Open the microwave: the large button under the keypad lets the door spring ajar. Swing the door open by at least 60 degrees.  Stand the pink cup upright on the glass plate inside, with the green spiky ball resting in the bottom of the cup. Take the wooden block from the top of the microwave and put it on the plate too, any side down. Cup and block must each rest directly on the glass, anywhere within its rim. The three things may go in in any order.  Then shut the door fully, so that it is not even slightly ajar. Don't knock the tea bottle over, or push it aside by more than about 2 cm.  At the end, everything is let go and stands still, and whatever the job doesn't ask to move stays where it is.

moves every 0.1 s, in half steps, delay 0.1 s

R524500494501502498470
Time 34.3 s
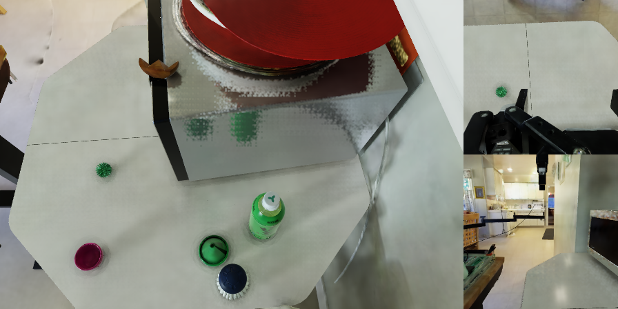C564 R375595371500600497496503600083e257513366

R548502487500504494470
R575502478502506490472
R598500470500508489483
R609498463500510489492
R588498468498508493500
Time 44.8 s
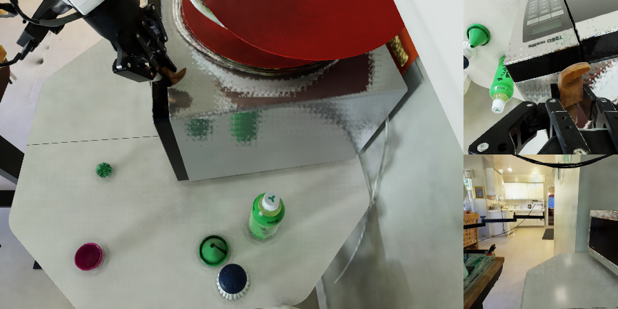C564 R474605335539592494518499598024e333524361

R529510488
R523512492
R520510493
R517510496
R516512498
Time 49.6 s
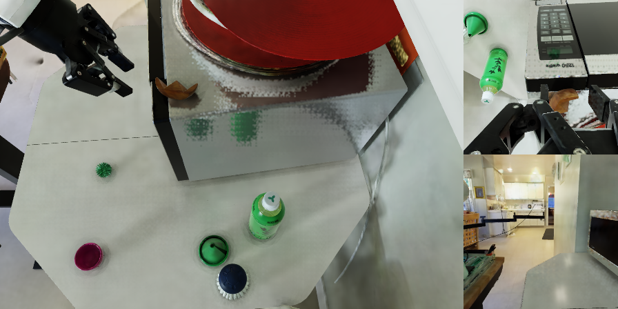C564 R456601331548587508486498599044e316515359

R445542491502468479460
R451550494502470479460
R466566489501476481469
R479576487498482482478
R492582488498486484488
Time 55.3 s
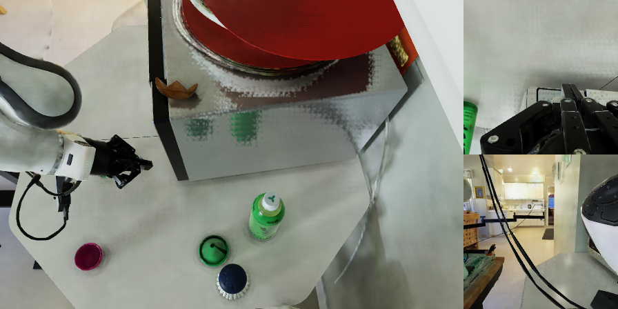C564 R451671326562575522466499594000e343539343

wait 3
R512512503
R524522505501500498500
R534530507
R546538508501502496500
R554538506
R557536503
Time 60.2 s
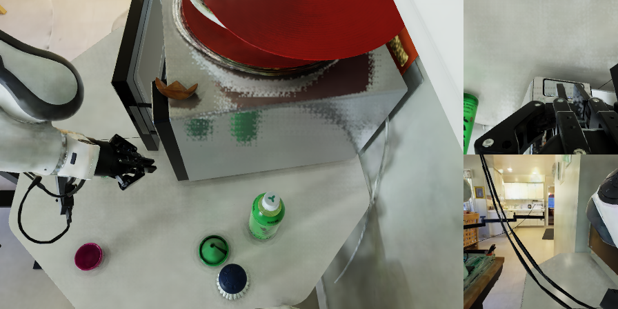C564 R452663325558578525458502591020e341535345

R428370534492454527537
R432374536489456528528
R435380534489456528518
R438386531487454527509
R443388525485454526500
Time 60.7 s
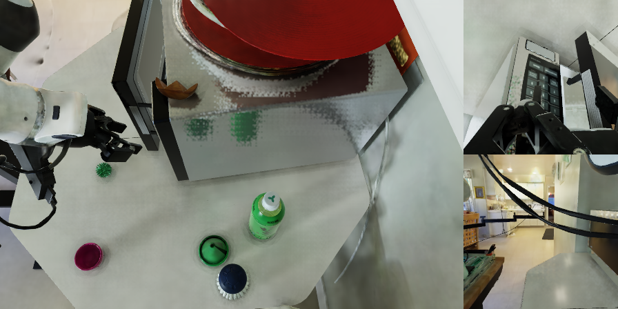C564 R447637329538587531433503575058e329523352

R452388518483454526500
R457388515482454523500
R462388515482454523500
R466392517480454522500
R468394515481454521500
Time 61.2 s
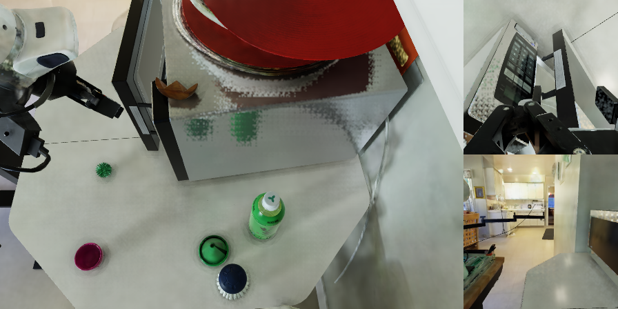C564 R443613333519594526414503552057e322518356

R478412524479454520500
R488428530477452519500
R502456544476450516500
R515478553477448515500
R525506557480454513500
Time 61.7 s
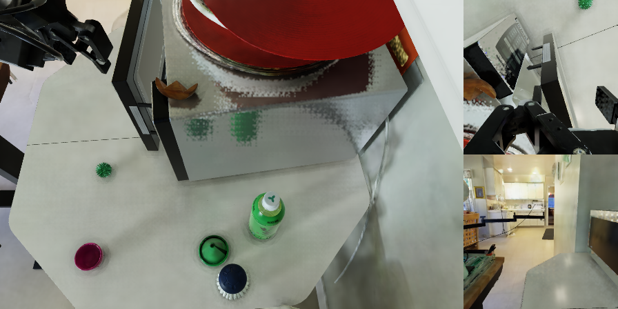C564 R444595340508599513404504527057e322518359

R528526550484460513500
R524536537489468513500
R518536526491472512500
R509530514494478510500
R505524510496482509500
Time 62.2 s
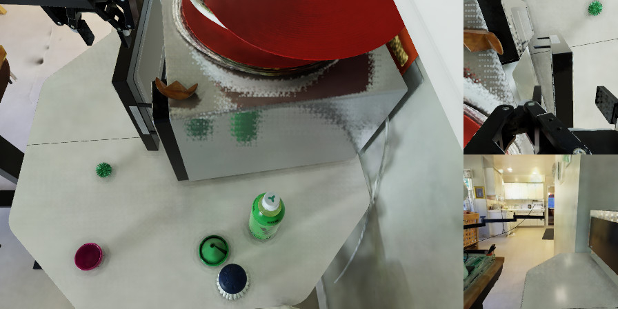C564 R450597349504600504400504509057e327520361

R499522508498484510500
R496522509498484510500
R496522509498486510500
R496524511498486510500
R497524512498486510500
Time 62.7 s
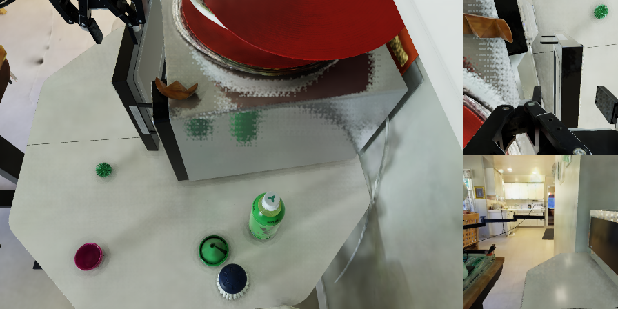C564 R453598351504600501400504504057e330522362

R494524509498488510500
R490522503501490509500
R488520497501492509500
R485518494501492509500
R485518494501492509500
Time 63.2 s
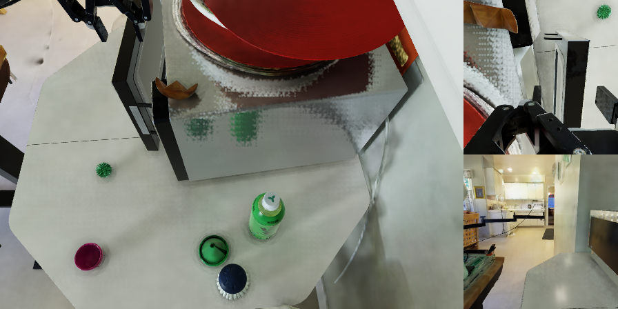C564 R454599353504600500400504502057e331523363

R485518494503492510500
R489516496503494508500
R493512495502496505500
R497506497
hold
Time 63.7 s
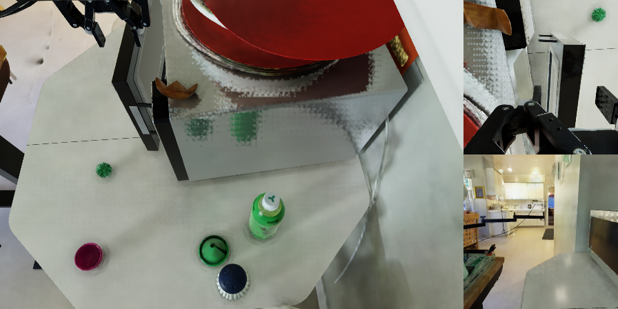C564 R452601352500600500400500498057e332523362

R499498502
R499496504
R499498504
hold
hold
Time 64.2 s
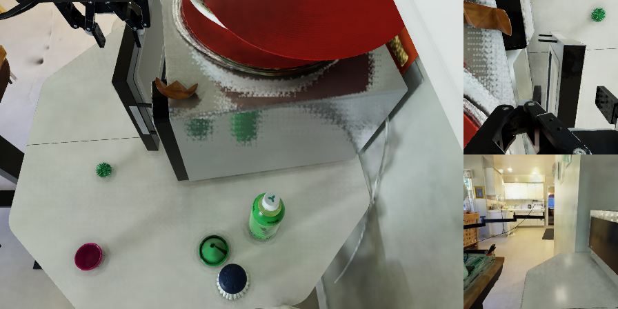C564 R452601352500600500400500498057e333524362

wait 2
R497524501
R497548501
R497572501
R499590502501502498500
R502588501
R502582501
R482554502500510496486
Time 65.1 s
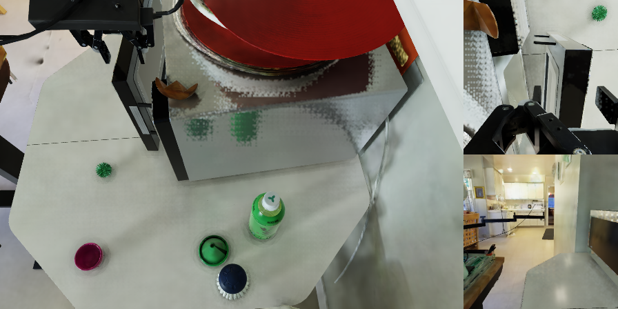C564 R451614352497600501400497498057e333524362

R463530502500516494486
R436510505498524493489
R412498506498528493500
R395492510498530493500
R383492514500532494500
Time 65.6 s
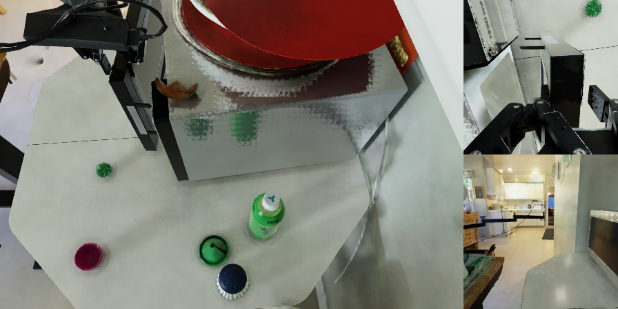C564 R443618353497600500400497508043e328521362

R379494517500534494500
R378496521500534494500
R403498518500528494500
R405500523499528491500
R405500529499530491500
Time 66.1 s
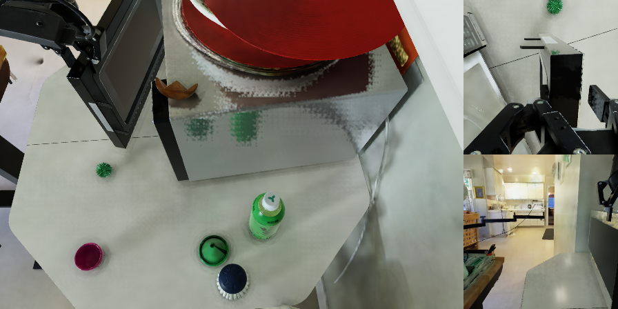C564 R425617355496600500403496525043e313513364

R398502535499532491500
R414502533501526492500
R413502536501528492500
R412502543501530492500
R406502547501532492500
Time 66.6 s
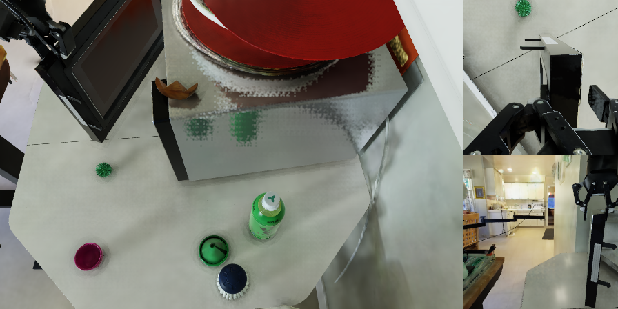C564 R411617360496600500408496540043e300510367

R422502540501526492500
R420500546501526492500
R418500549501528492500
R413500556500532489500
R428500547500526489500
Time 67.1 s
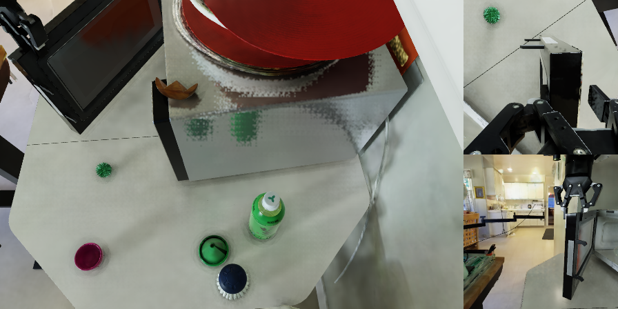C564 R397617367496600500415496553043e287508369

R426500550500528489500
R425502554502530490500
R420502561501532492500
R435502552501526492500
R433502555501526492500
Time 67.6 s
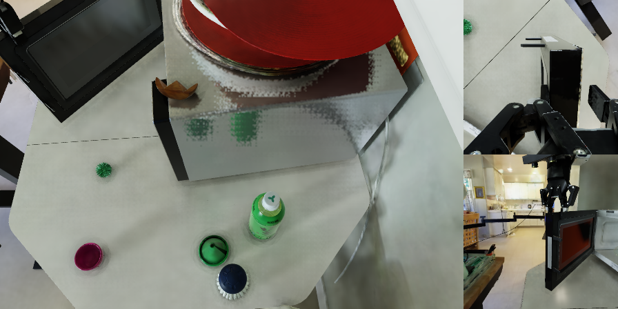C564 R385617377497600500425498566043e275509371

R432502559501528492500
R426502568503532493500
R437502557502526494500
R435500560502526494500
R436500563501530496500
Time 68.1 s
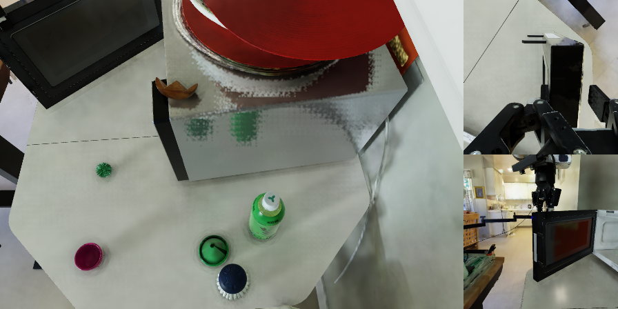C564 R375617388499600500435499576043e264511372

R431500572501532496500
R442500559501526496500
R443500563501526496500
R444500566501530496500
R440500575501532498500
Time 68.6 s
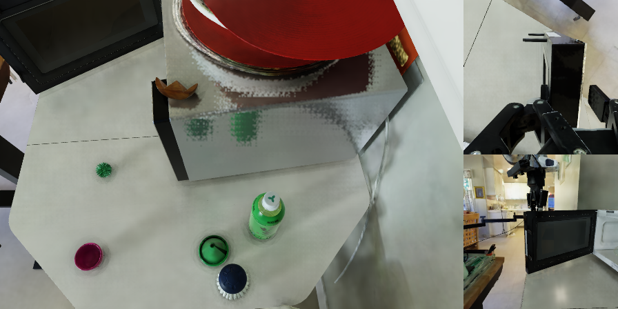C564 R366617400499600500447499585043e256513373

R450500562501526498500
R453500565501526498500
R456500569501530496500
R455500575501532496500
R459500572501528498500
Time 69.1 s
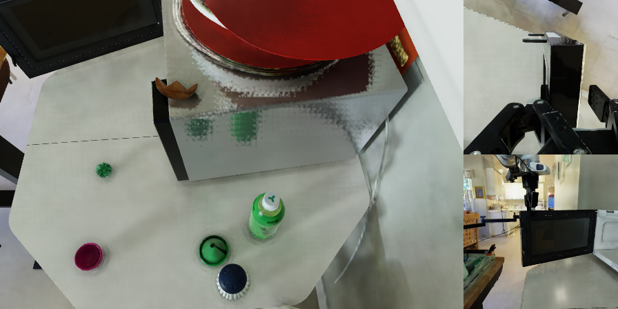C564 R359618414500600500461500592043e252515373

R465498566501526498500
R479470543503518499514
R489444523503514499514
R494410510503510499512
R496388505503508499500
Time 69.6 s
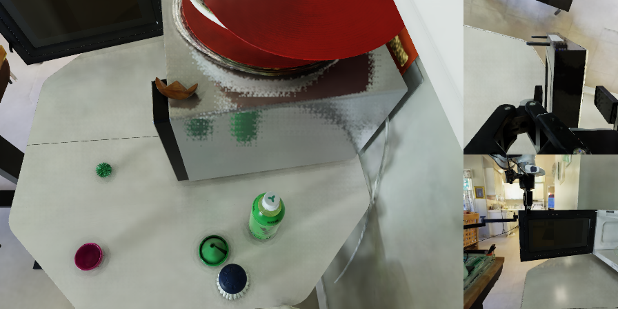C564 R354613422500600499469501595058e249516374

R499390497503506499500
R501402492
R503438488
R503466486
R503486486
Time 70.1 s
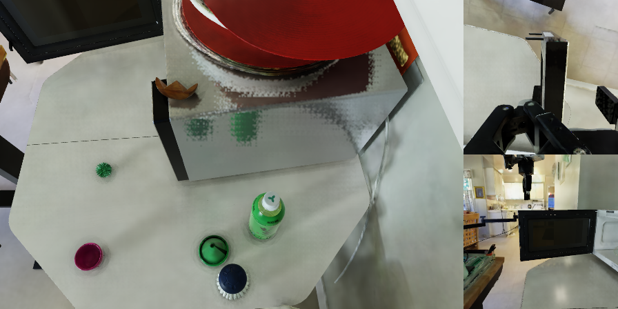C564 R354598424500600502470498595058e246518372

R504494484
R504494484
R503494488
R503494493
R501496498
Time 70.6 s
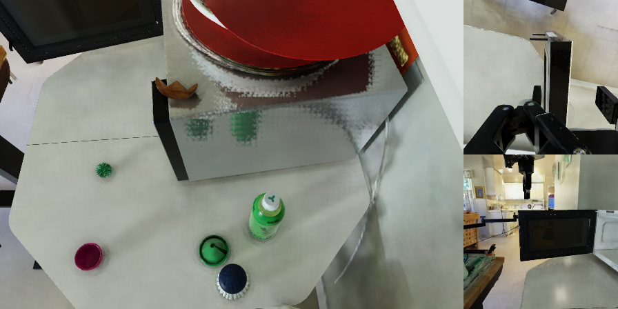C564 R354598422500600500472500596058e246518372

hold
hold
hold
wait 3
R508500473500504496470
R519498445501510492470
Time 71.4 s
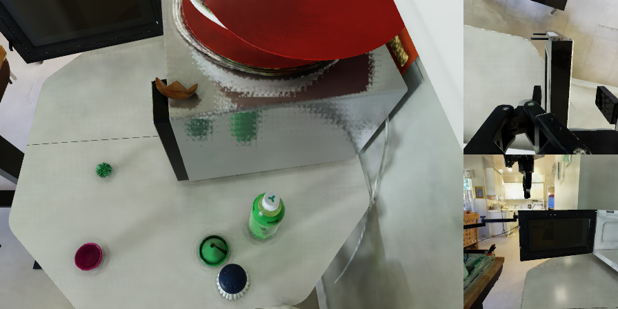C564 R355597422500600500472500596055e245518372

R532500420502516490472
R540504404503518486483
R544508399502520484492
R536510424501514486500
R542514426501512486500
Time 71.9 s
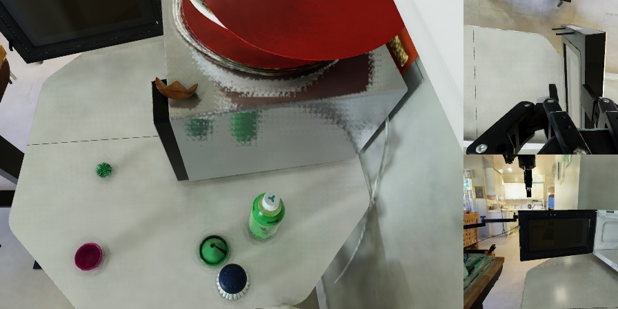C564 R360596407505600500483500599027e243520372

R549518425500512483500
R558522413501514481500
R548520428501510486500
R552524428500510485500
R556526428500510485500
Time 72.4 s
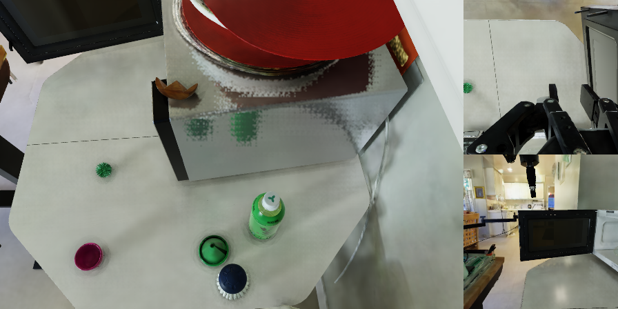C564 R366597395511599500493501600027e242520374

R566530421498514482500
R554530435499510487500
R558534435499510487500
R564538435499510487500
R572540427497512486500
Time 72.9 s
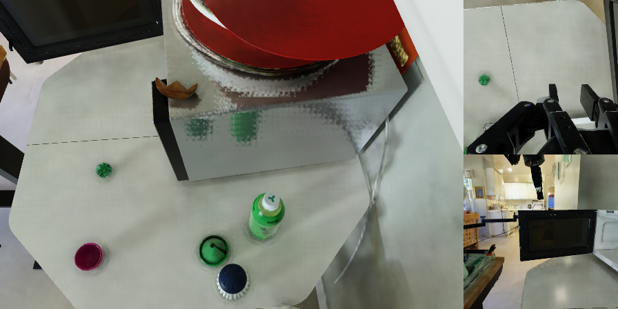C564 R375600384519598498502502600027e245519377

R560536440498510488500
R561538438498512488500
R566538436498512488500
R572540427497516486500
R558536439498512488500
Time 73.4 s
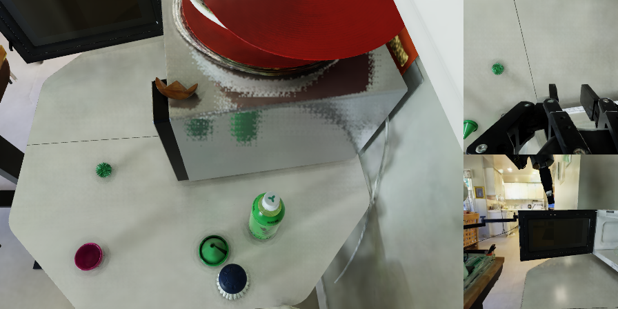C564 R385605374525597494511503599027e253516379

R558538439498514488500
R562538436496514488500
R569540428496518488500
R558536441497514490500
R562536441497514490500
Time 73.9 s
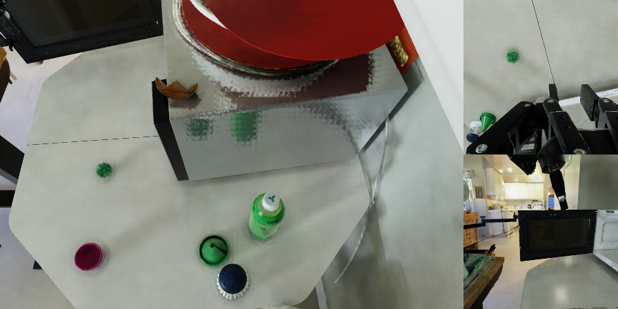C564 R394610362529595490520504598027e263512379

R569534439496514488500
R578534434494516487500
R564532446495514490500
R566534447495514490500
R570534444496514488500
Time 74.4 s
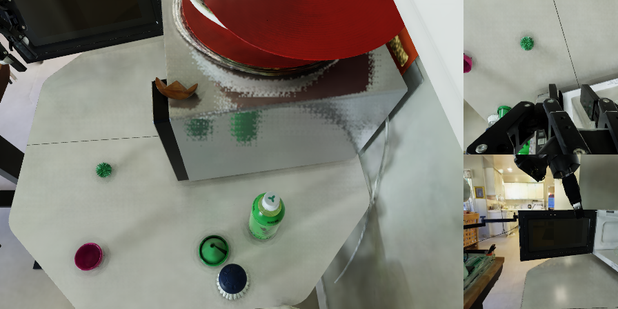C564 R404615352533593485529505595027e275509378

R577536436496516488500
R564532448497512490500
R566534447498512488500
R571536444498514488500
R576538438497516486500
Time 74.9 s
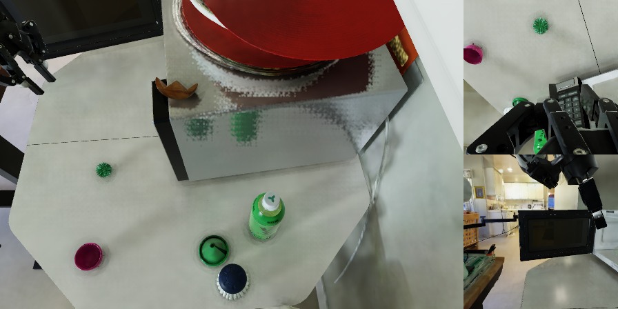C564 R413619341536590478538507592027e288509374

R566532453498512488500
R565538450501512487500
R566540447501512487500
R569542439500514485500
R559538454501512487500
